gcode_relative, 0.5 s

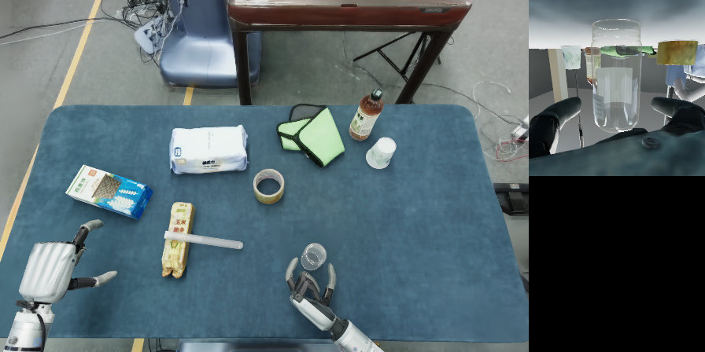R 316 -143 85, 97 -18 -16, 18 98 0, 75, tips -5 83 138, -10 147 145, -19 82 91, -37 86 78, -52 84 64. L 332 328 214, 49 -39 -78, 87 23 44, 94, tips -39 68 141, -41 151 157, -7 82 92, 3 93 75, 22 93 73. Camera 201 -33 895, 41 1 -91, 0 -100 -1

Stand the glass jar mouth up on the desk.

T1 G91 G1 X12.9 Y-2.6 Z-2.5 A0.0 B0.0 C0.0 S81.9
